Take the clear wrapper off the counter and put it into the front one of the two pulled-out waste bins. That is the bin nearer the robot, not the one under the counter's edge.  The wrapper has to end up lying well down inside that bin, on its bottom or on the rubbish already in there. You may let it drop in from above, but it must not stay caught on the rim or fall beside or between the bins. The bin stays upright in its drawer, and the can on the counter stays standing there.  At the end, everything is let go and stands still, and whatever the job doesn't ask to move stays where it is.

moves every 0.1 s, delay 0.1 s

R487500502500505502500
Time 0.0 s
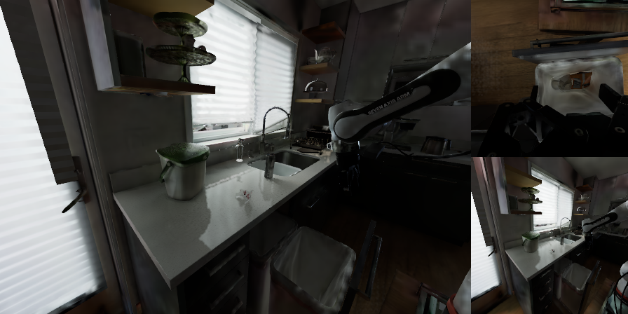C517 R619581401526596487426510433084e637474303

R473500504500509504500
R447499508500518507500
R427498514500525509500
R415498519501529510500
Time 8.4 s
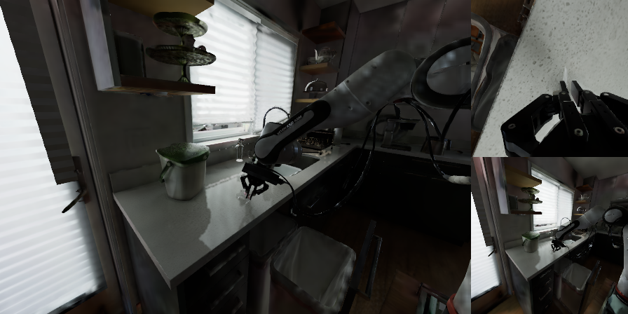C517 R520599423475597507408474528010e606484336

R564454472
R580465464501499500490
R587473459500499499490
R588477457500498498490
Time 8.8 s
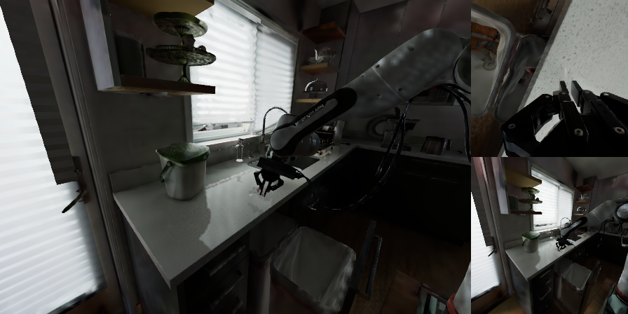C517 R536593417478597507407477530010e615478327

R586479456500498497490
R585482457500498496490
R584484459501497496490
R581496462501497496490
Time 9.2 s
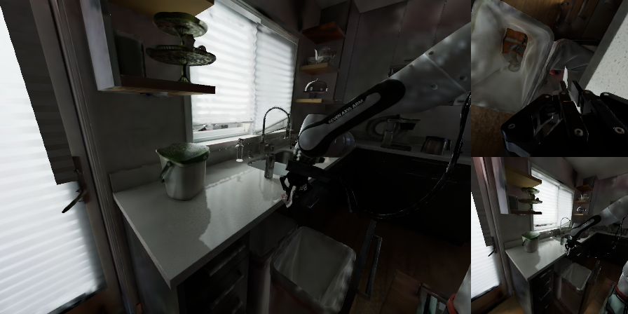C517 R563593405484599503406484531010e627474313

R579507464501497495490
R568527469501498495490
R557543474501498495490
R539558485502497495490
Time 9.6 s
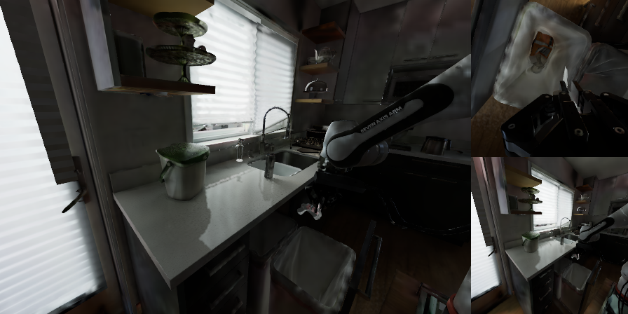C517 R587601394492600500405493531010e635474303

R526569494502497495490
R514569503502497496490
R507566509501498496490
R502552514501498497490
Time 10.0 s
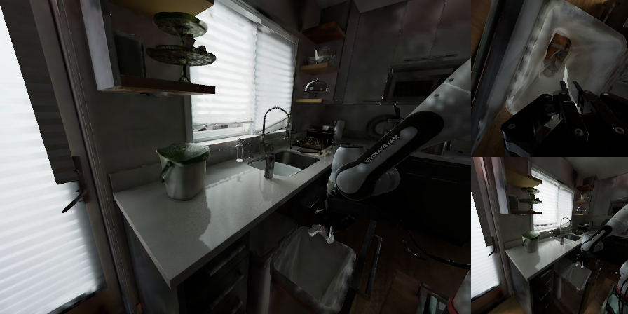C517 R597624386499600499405499530010e630474313

R499539517
R496520519
R494505522504500501491
R493496522504500502491
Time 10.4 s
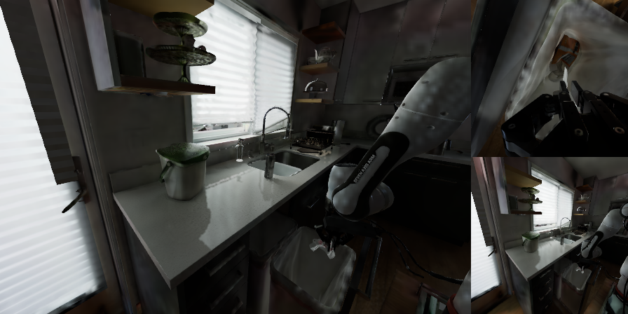C517 R598635385502600496404503529010e623476326

R493491521505500502491
R493490520504500502491
R493490520504500502491
R495491516503500502491
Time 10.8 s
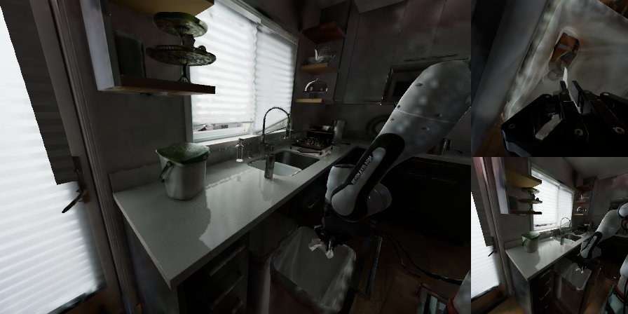C517 R597635388501600498404501529010e622477327

R497494510
R499496504
R499498500
hold
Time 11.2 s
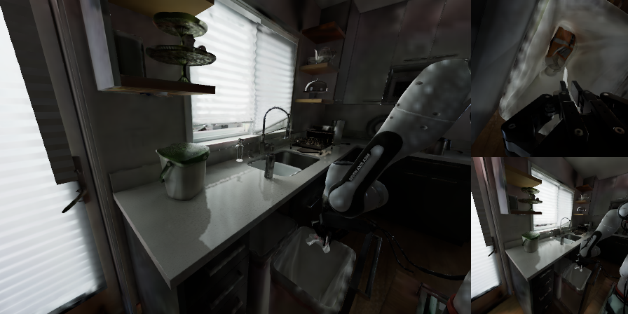C517 R597634391500600500404500529010e622477327

R500499498
hold
hold
hold
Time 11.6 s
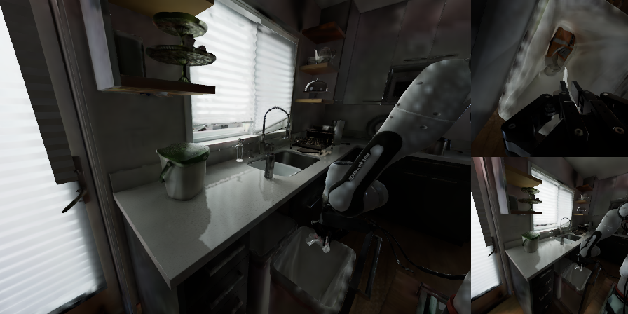C517 R596634391500600500404500529010e622477327

R500500498
R500500498
R500500498
R500500498
hold
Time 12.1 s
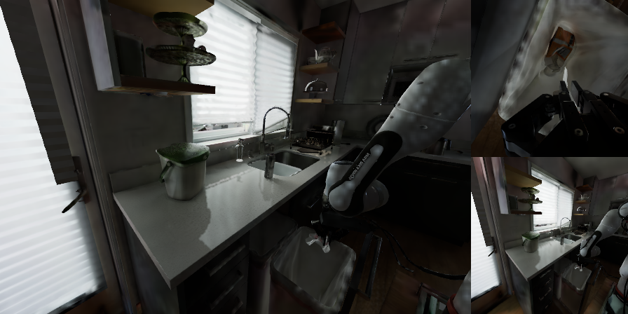C517 R596634390500600500404500529010e622477327

hold
hold
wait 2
R500500500500500500540
R500500500500500500540
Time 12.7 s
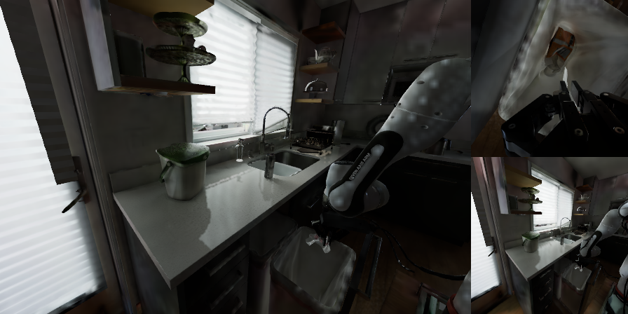C517 R597634390500600500404500529010e623477327

R500500500500500500540
R500500500500500500540
R500500500500500500540
R500500500500500500540
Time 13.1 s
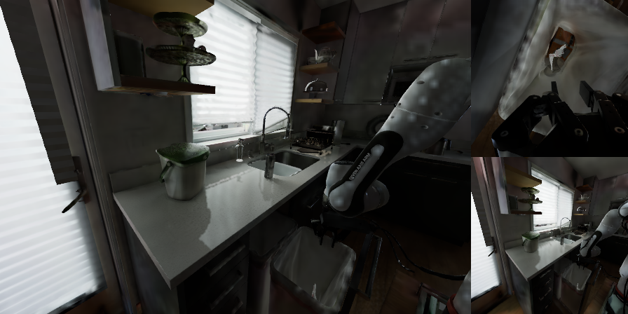C517 R597634390500600500404500529043e623477327

R500500500500500500540
R500500500500500500533
R500500500500500500524
R500500500500500500516
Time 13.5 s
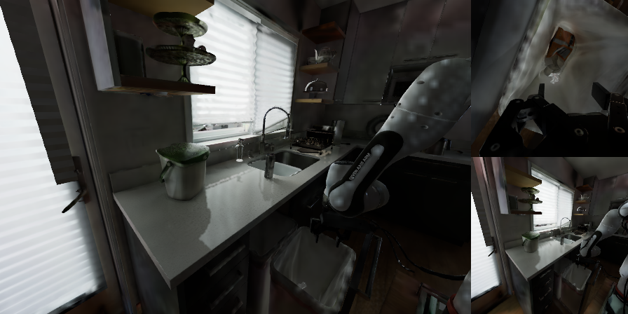C517 R597634390500600500404500529072e623477327

R500500500500500500508
hold
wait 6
R500488500
R500475500
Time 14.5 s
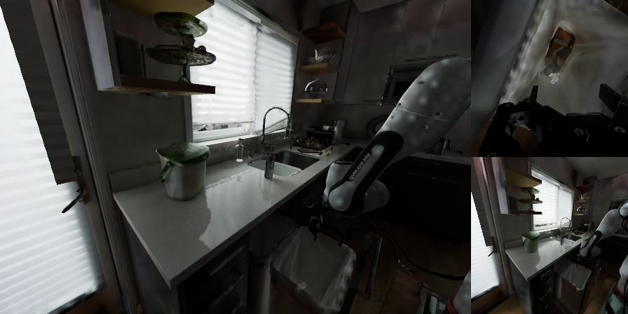C517 R596633390500600500404500529084e624476325

R500451499
R501431499
R501428499
R502433500
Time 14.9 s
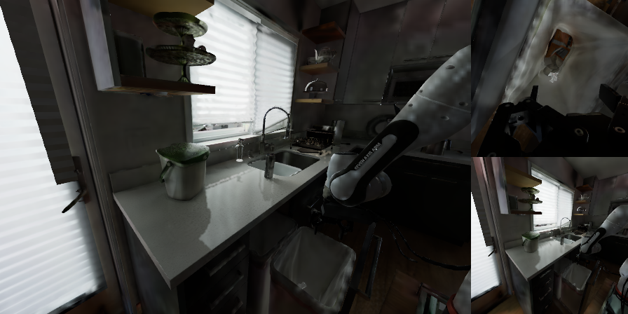C517 R596622390499600499404499529084e628475316

R504456499
R505477500
R506493500500501497500
R506501500499501497500
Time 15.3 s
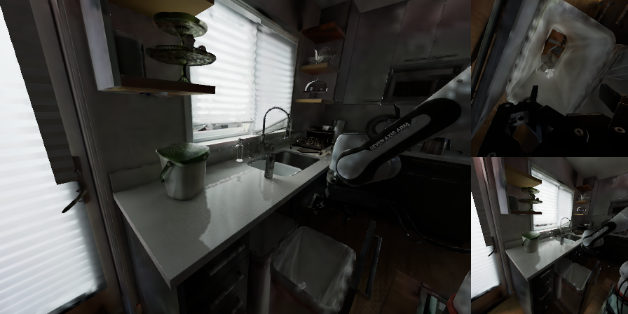C517 R595608390497600501404497528084e635474301

R507503501499501496500
R506503501499501496500
R506502502499501497500
R504502503
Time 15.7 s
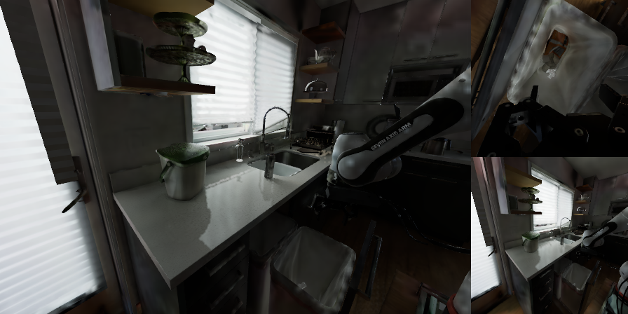C517 R596608389498600501404498528084e635474301

R503501504
R502500504
R501499504
R500499503
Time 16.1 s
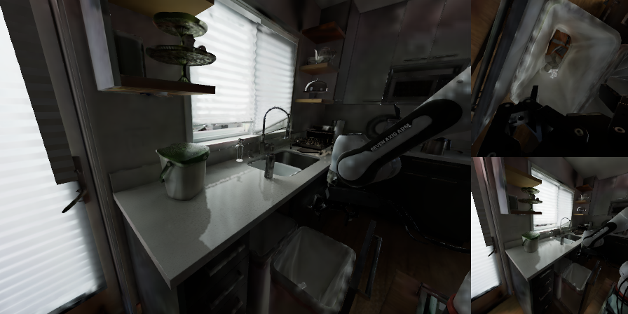C517 R597609390500600500404500529084e635474301

R499499502
hold
hold
hold
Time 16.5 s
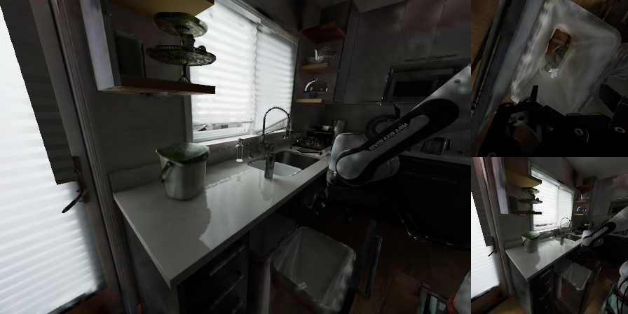C517 R597609390500600500404500529084e634474302

hold
hold
hold
hold
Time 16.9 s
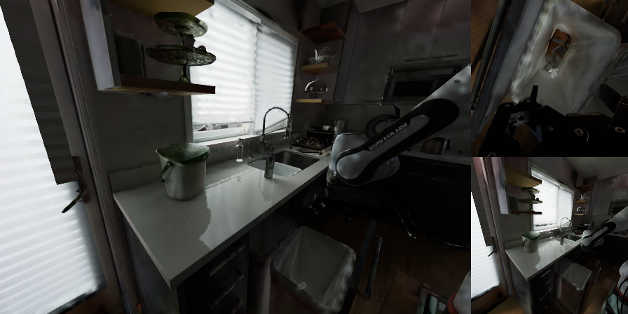C517 R597609390500600500404500529084e634474302

hold
hold
hold
hold
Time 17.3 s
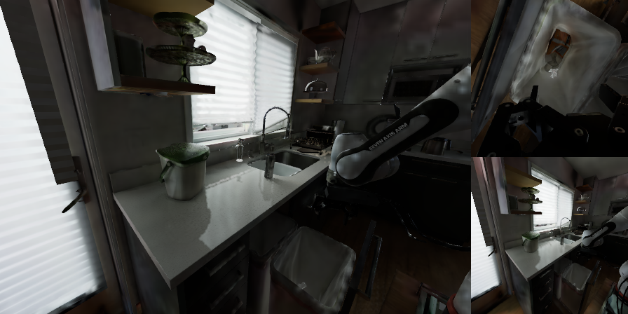C517 R597609390500600500404500529084e634474302

hold
hold
hold
hold
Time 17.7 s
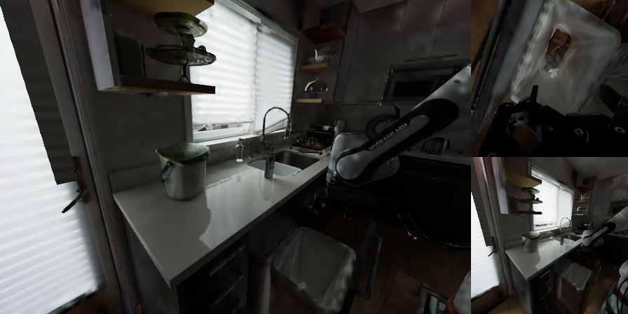C517 R596609390500600500404500529084e634474302

done
